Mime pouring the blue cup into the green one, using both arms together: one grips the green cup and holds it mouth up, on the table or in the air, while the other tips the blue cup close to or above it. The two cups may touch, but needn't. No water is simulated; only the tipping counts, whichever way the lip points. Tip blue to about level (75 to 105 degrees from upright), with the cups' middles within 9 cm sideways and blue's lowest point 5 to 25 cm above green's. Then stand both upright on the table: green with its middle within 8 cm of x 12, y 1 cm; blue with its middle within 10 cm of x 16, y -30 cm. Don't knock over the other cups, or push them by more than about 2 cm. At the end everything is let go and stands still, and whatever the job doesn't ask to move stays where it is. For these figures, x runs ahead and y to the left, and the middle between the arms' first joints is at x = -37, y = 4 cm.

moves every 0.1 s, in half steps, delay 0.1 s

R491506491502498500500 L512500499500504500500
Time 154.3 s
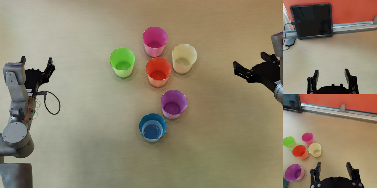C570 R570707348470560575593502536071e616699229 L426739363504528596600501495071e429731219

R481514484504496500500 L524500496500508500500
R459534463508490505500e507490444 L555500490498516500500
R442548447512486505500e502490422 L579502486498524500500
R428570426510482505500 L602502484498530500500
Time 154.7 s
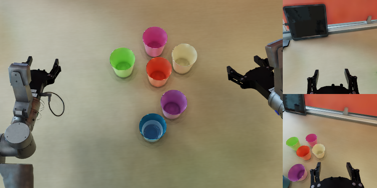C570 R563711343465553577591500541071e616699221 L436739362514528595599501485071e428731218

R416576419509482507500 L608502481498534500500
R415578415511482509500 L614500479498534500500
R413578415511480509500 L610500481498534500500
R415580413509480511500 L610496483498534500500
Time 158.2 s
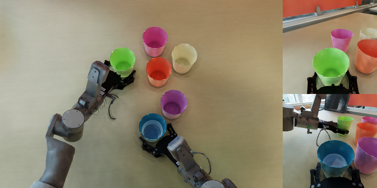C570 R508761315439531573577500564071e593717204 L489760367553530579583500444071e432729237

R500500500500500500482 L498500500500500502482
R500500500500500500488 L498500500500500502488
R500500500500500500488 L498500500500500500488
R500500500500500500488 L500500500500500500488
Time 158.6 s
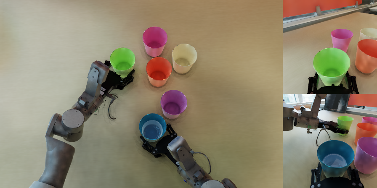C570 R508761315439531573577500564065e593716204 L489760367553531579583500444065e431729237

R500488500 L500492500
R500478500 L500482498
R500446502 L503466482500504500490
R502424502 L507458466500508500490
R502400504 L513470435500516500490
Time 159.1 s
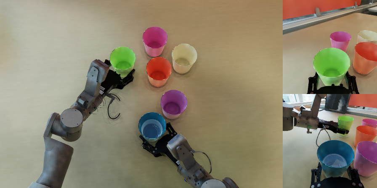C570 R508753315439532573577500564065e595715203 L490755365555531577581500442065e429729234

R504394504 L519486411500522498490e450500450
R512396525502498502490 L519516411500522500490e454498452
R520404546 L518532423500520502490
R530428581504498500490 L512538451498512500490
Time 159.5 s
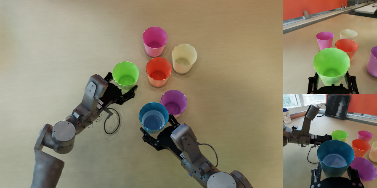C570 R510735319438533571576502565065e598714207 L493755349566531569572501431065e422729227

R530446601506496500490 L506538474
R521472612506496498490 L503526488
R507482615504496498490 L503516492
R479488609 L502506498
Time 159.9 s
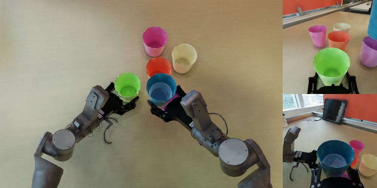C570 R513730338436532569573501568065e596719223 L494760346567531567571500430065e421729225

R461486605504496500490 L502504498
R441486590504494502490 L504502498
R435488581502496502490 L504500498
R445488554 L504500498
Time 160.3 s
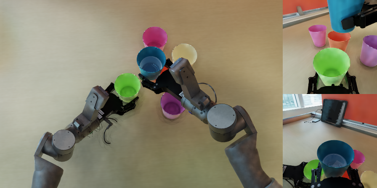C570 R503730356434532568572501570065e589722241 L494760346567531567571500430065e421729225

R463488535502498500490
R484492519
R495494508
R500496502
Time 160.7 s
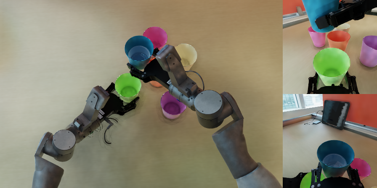C570 R499729360433532567571500570065e584723248 L494760346567531567571500430065e421730225

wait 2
R500498500506496496490
R500498500511494491490
R502500502522490478490
R500498502533486469490
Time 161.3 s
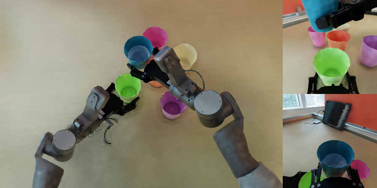C570 R499729360433531567568489573065e587721249 L494760346567531567571500429065e421730224

R502498500539482461490
R502500498544480455490
R502500500546478454490
R500500500546478454490
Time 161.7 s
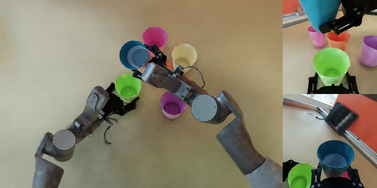C570 R499729360433531567547448571065e594716253 L494760346567531567571500430065e421730224

R502500502546480454490
R502498500546480454490
R502498502546478454490
R502496502546478454490
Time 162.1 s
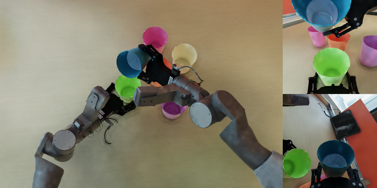C570 R498729360433531567514416553065e599709257 L494760346567531567571500430065e421730224

R502496502546480454490
R502496502546480456490
R500496500541480461490
R502496502537482465490
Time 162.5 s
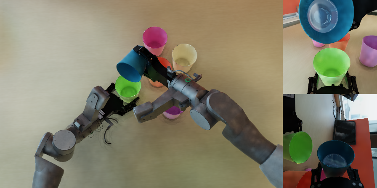C570 R499729360433531567479405523065e602704261 L494760346567531567571500429065e421730224

R502496502526488474490
R502496502515494485490
R500496502508498495490
R498496500
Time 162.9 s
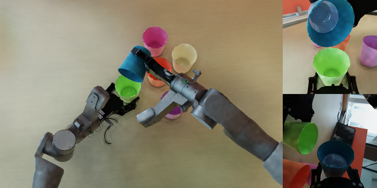C570 R499729360433531567465407509065e603702262 L494760346567531567571500429065e421730224

hold
hold
hold
hold
hold
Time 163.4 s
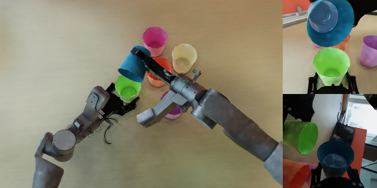C570 R499729361433531568466406508065e603702262 L494760346567531567571500429065e421730224

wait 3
R502500500494502505490
R502500500489504511490
R502500502476510522490
R500500502465516533490
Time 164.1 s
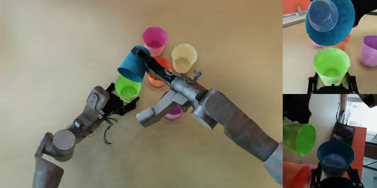C570 R499729360432531567475405518065e603703261 L494760346567531567571500429065e421730224

R502500502459520541490
R500502500454522544490
R500502500452522546490
R498500498454520548490
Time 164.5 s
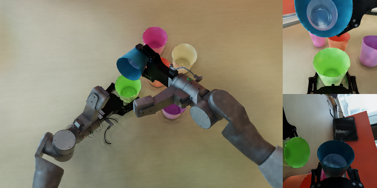C570 R499729361433531567509414549065e600708258 L494760346567531567571500429065e421730224

R500500500454522546490
R500502500454522546490
R508498499454522548490
R518500499454524548490
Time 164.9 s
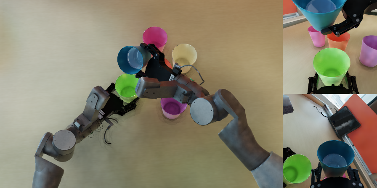C570 R499729361433531567544443570065e596714253 L494760346567531567571500429065e421730224

R550498502456532547490 L500500500500500500514
R572498502458536547490 L500500500500500500506
R598500502464540543490
R612502501469540540490
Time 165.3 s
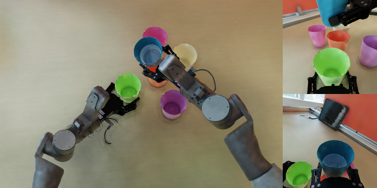C570 R513728361440531574574484566065e593719244 L494760346567531567571500429069e421730224

R618502500482534527490
R618502502491530515490 L498500498
R618504502496528506490 L495500494
R620506502498526502490 L489500489
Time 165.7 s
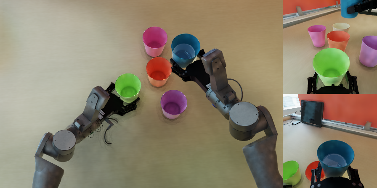C570 R536729362454531583588500548065e595720232 L494760345567531567571500429069e420729223

R618522502500524500490 L474498480
R620538502500524500490 L464492471
R610568501498522500490 L453486458
R600584500500522500490 L448480450
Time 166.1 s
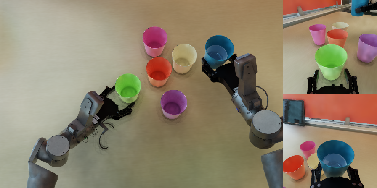C570 R559735363468530590594500533065e597719225 L488758340567530567571500429069e416728218

R568598498498516500490 L452484454
R540598497498508500490e492504495 L459486463
R514586499 L476492478
R504578498 L489496491
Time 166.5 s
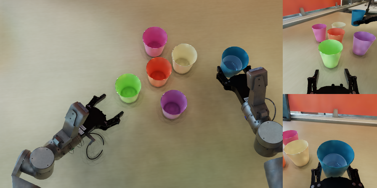C570 R569753363476531592597500526065e595720222 L481755333567531567571500430069e411726211

R498550502 L496498498
R496532502
R496510502
R498506500
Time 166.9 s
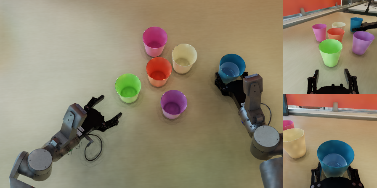C570 R569761362476531592597500526065e594721224 L481755332567531567571500429069e410725210

R498500502
hold
hold
hold
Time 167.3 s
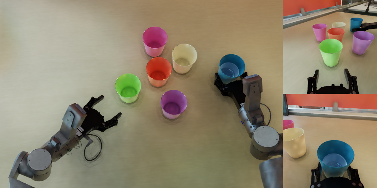C570 R569761363476531592597500526065e594721224 L480755332567531567571500429069e410725210

R498500500500500500514
R498500500500500500506
R500500500500500500505
hold
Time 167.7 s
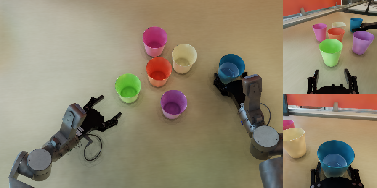C570 R569761363475531592597500526069e594721223 L480755332567531567571500429069e410725210

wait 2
R500500496
R503500492
R505500482
R510498475
R516492457
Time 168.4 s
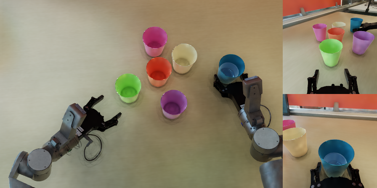C570 R569760359475531592596500526069e595719219 L480755332567531567571500429069e410725210

R519486443
R521484436
R522482432
R516488447
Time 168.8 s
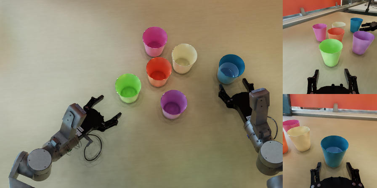C570 R572756349475530592597500526069e597716211 L480755332567531567571500429069e410725210

R511494465
R507498483
R506498495
hold
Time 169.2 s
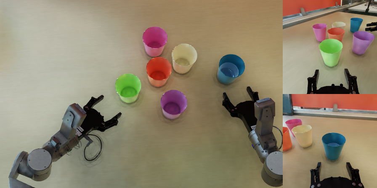C570 R574756344475531592597500526069e599714206 L480755332567531567571500429069e410725210

hold
hold
hold
hold
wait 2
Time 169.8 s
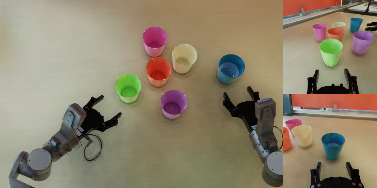C570 R574756344475531592597500526069e599713206 L480755332567531567571500429069e410725210

hold
hold
hold
hold
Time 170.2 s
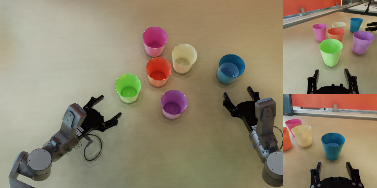C570 R574756344475531592597500526069e599713206 L480755332567531567571500429069e410725210

hold
hold
hold
hold
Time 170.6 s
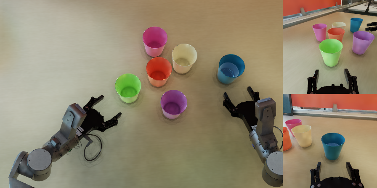C570 R574756344475531592597500526069e599713206 L480755332567531567571500429069e410725210

done
